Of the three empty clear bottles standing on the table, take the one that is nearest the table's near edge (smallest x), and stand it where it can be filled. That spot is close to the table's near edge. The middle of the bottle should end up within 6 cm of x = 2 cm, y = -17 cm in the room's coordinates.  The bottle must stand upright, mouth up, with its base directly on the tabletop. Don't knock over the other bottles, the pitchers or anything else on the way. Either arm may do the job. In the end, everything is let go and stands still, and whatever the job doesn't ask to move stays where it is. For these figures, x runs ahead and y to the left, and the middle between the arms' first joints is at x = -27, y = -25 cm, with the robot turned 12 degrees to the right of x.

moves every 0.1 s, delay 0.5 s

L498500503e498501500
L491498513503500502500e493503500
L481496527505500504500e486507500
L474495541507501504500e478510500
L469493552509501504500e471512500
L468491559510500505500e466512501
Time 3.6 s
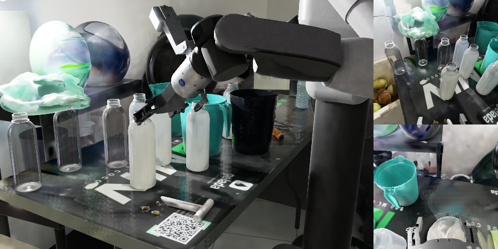C516 R547552632423558525531500595070e645543558 L483552451457561567583498555071e592522409

L469490565509500504500e463511502
L472491568508501503500e459510503
L475492569506501502500e456508504
L480495565504500501500e456505504
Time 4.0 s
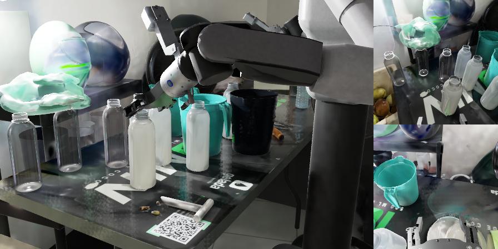C516 R547552632423558525531500595070e645543558 L473550465453552572583498556071e585525409

L484497560502499501500e457501504
L488502553500499500500e459499504
L492505545498499499500e462496504
L494508536496499500500e466495504
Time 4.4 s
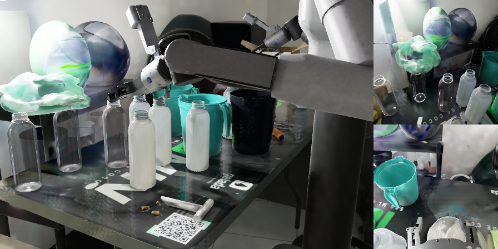C516 R547552632423558525531500595070e645543558 L461547491450541576582495557071e570529410

L496509527495498500500e471494503
L498509519495498500500e477494502
L498507512495499500500e482494501
L499505507497500500500e489496501
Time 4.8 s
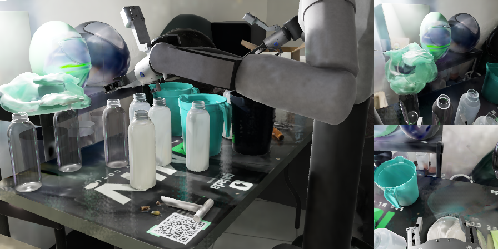C516 R547552632423558525531500595070e645543558 L455548511447540575580495560071e555529412

L499502503e495498500
hold
hold
hold
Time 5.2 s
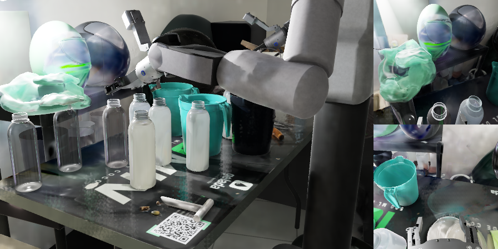C516 R547552632423558525531500595070e645543558 L454551519445544571578498562071e546527413

hold
L496504502
L493508505
L493510506
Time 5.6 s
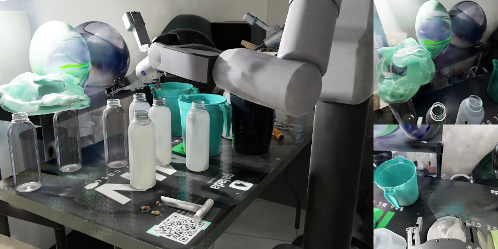C516 R547552632423558525531500595070e645543558 L454552520445546570578499562071e543527413

L495507506
L496506506
L496506506
L496506507
L496506506
L497505506
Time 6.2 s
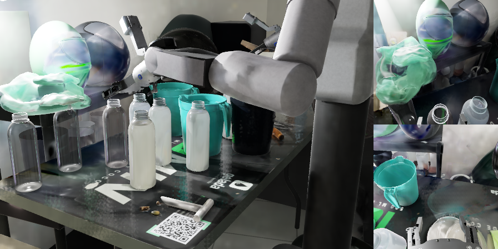C516 R547552632423558525531500595070e645543558 L451555522445546570578500562071e542527415

L498504504
L498503504
L498503504
L498504504
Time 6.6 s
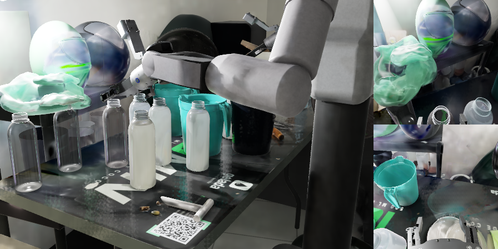C516 R547552632423558525531500595070e645543558 L449557524445546570578500562071e541528417

L498504504
L499503504
L499502504
L499503504
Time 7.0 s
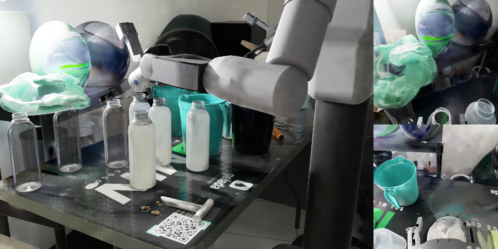C516 R547552632423558525531500595070e645543558 L448559525445546570578500562071e540529419

L498503503
L499503504
L498503504
L500502503
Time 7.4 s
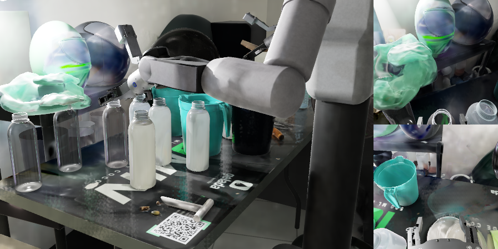C516 R547552632423558525531500595070e645543558 L447560526445546570578500562071e539529420

L499502502500500500460
L499502503500500500460
L499503504500500500461
L499502503500500500481
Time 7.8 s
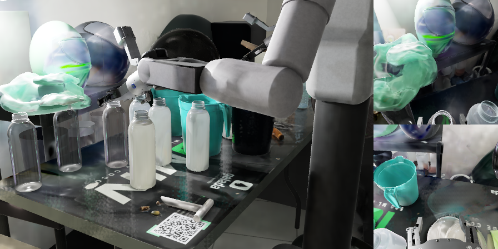C516 R547552632423558525531500595070e645543558 L446561527445546570578500562071e538530422

L500502502500500500486
L501502501500500500486
L501501501500500500486
hold
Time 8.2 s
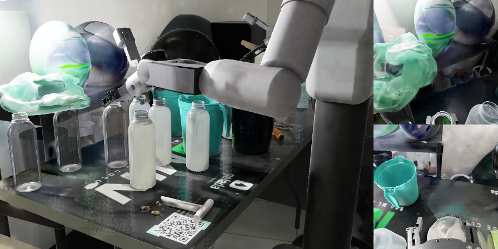C516 R547552632423558525531500595070e645543558 L446562528444546569578500563035e538530423

hold
L501486500
L501471500
L501453499500503501490
L501444499500506501490
L504440496501508502490
L508440494501509502490
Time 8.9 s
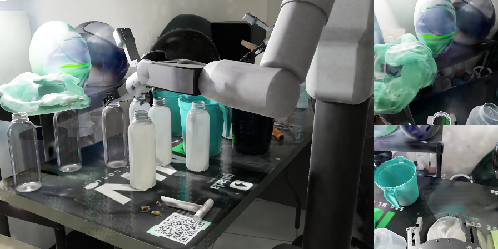C516 R547552632423558525531500595070e645543558 L446562529445546569578500563035e537530423

L516446490500510502490
L520448487500510502490
L527455483500509501490
L530459480500509501490
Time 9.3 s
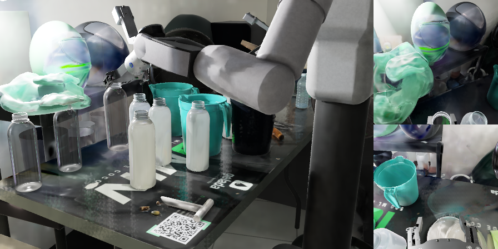C516 R547552632423558525531500595070e645543558 L448543528450547573582499557035e534525419

L534464478499510501490
L535466476499509502490
L536467475499509501490
L536469474499509501490
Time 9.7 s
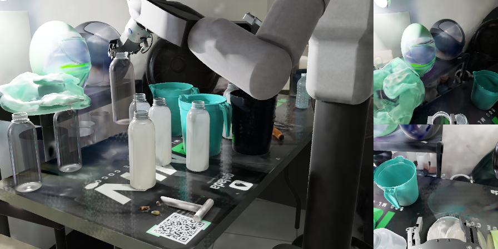C516 R547552632423558525531500595070e645543558 L457523524461546580590498545035e532517411

L535469472500509501490
L535470471500509501490e523490484
L533471470500509501490e522489486
L532472469499509501490
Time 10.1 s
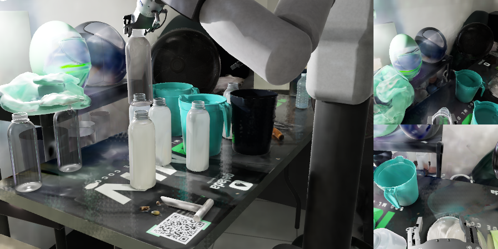C516 R547552632423558525531500595070e645543558 L469511516471546584594499533035e537511403

L530472468499508501490
L530470467500508501490
L517482480500504501490
L502494492e506492494
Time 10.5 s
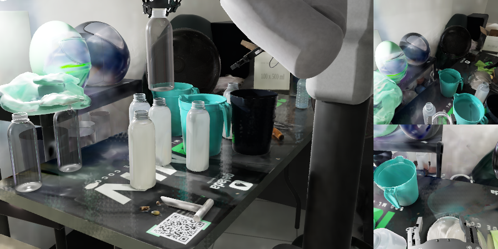C516 R547552632423558525531500595070e645543558 L486497504486545588599499517035e546508396

Le503492495
hold
hold
hold
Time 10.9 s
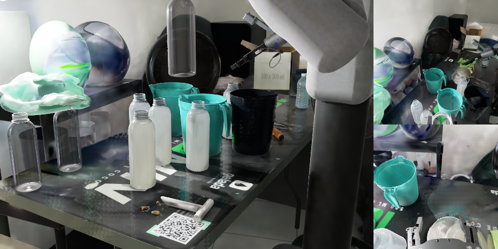C516 R547552632423558525531500595070e645543558 L497487493495546589600500506035e551505393

hold
hold
hold
hold
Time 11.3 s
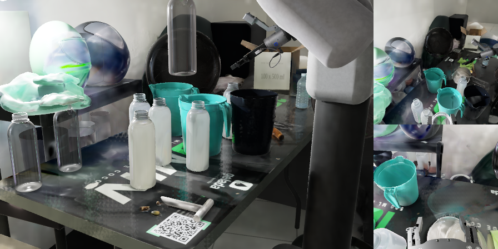C516 R547552632423558525531500595070e645543558 L497488492494546589600499507035e553504392

L498505500e502501500
L493521497500498499490e510507501
L488545494499496498490e523515504
L490567493498495498490e534522507
L500583495498496497490e544525511
L515592501499499496490e551525516
L532593509499501496490e555523521
L547586517500503496490e556519525
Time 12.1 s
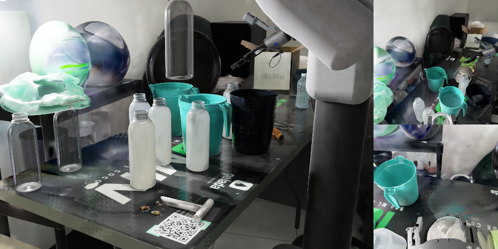C516 R547552632423558525531500595070e645543558 L494495491492547588600501509035e558507393

L558573526502506497490e555514527
L561557532504507498490e549509528
L557539534505507499490e542506526
L546524530505506499490e532503522
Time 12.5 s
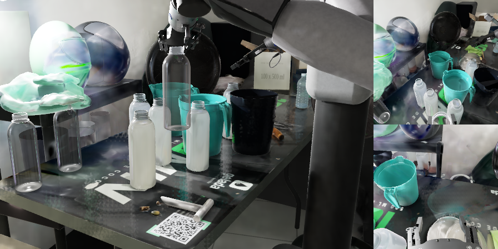C516 R547552632423558525531500595070e645543558 L495526490489550586599501512035e573515397

L530512520504503499490e519501514
L514504509e509500506
L504501503
hold
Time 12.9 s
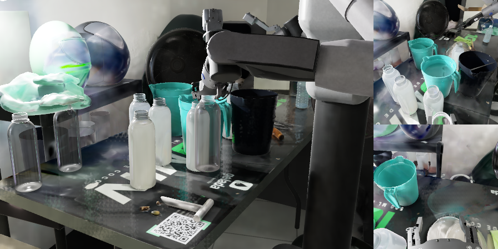C516 R547552632423558525531500595070e645543558 L519555501498549587600500503035e593520408

hold
hold
L501501501
L500503501
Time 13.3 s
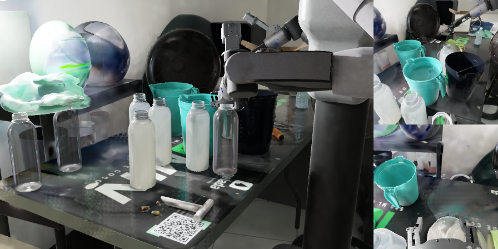C516 R547552632423558525531500595070e645543558 L526558506500546589600500500035e600520412

L500504501e491493486
L500505500e488491483
L504507499
L503506500
L501505500499501500490
L501505500e492497492
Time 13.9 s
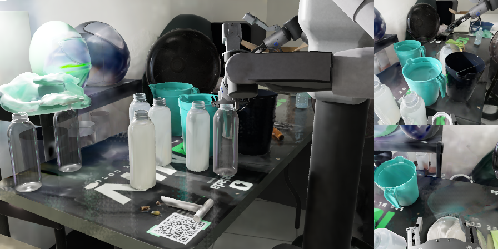C516 R547552632423558525531500595070e645543558 L525558506499545589600500501035e599520411

L500505500e492496491
L502505500
L501503500
hold
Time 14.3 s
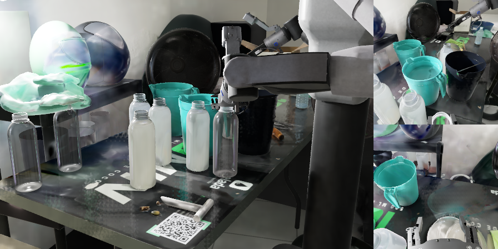C516 R547552632423558525531500595070e645543558 L526561506500546589600500500035e597518407

hold
hold
L501500500500500500528
L500500500500500500528
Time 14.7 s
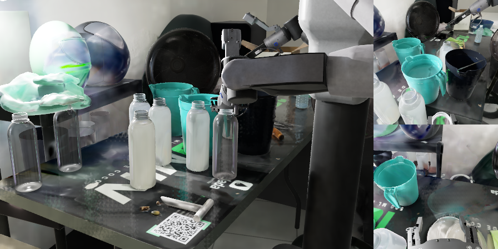C516 R547552632423558525531500595070e645543558 L526562506501546589600500499035e595517406

L500500500500500500522
L500500500500500500505
hold
hold
hold
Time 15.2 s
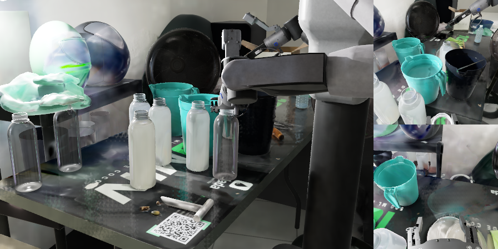C516 R547552632423558525531500595070e645543558 L526562506501546589600500499048e595517406

L500491488500500500509
L500482476500500500509
L499474462500500500506
L499470455e509461479
L498483470e504471483
L501498488497500501500
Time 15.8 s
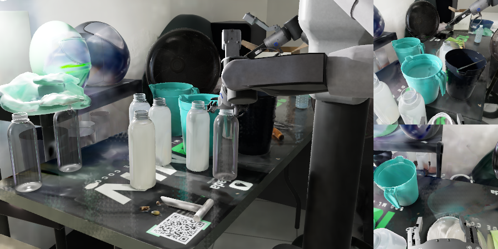C516 R547552632423558525531500595070e645543558 L526561506501546589600500499063e596516405

hold
hold
hold
hold
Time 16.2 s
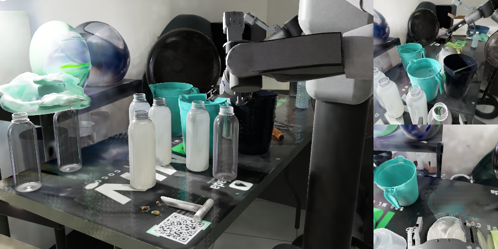C516 R547552632423558525531500595070e645543558 L526551491501545589600499499069e599507400

hold
hold
hold
hold
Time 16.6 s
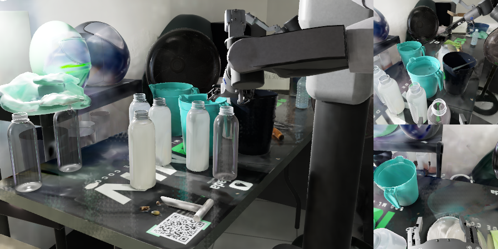C516 R547552632423558525531500595070e645543558 L527551491501546589600499499069e599505399

hold
hold
hold
hold
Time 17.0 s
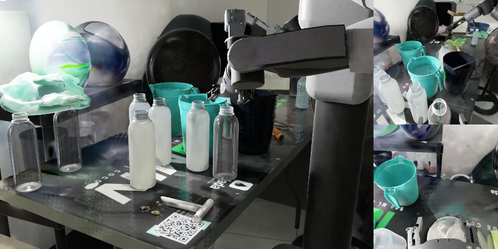C516 R547552632423558525531500595070e645543558 L526551491501546589600500499069e599505399

hold
hold
hold
hold
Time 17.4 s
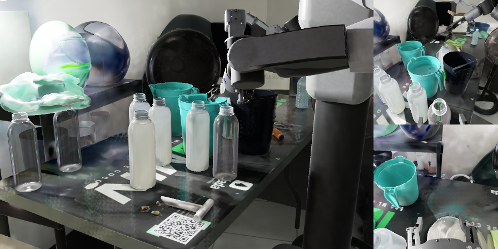C516 R547552632423558525531500595070e645543558 L526551491501546589600500499069e599505399

hold
hold
hold
hold
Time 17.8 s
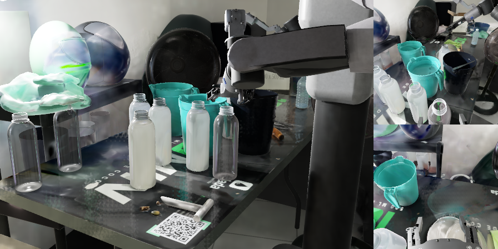C516 R547552632423558525531500595070e645543558 L526551491501546589600500499069e599505399

done
